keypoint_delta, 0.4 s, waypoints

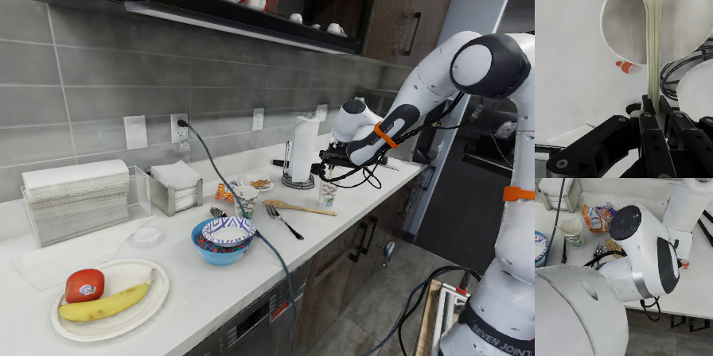R 314 376 1057, 9 81 57, -98 -2 18, 9. Camera 532, 4 40 92, 99 -11 0

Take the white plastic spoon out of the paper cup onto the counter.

R504393516494501500512502497
